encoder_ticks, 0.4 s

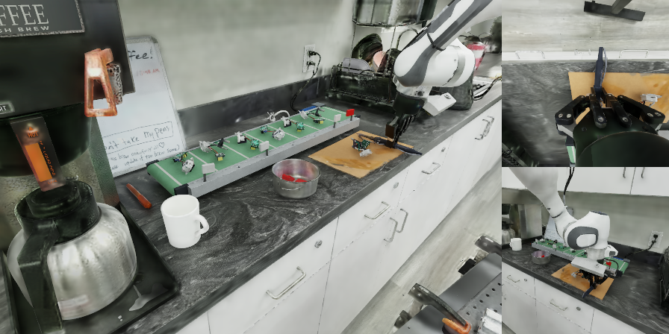R joints -32 20 10 -125 2 151 -35, 547 -209 24, 11 1 -99, -16 99 -1, 20. Camera 46 625 425, 75 -45 -49, -52 -86 -1
1688,2274,2161,622,2072,3765,1649,20

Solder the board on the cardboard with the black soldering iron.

1686,2275,2163,623,2072,3760,1649,5
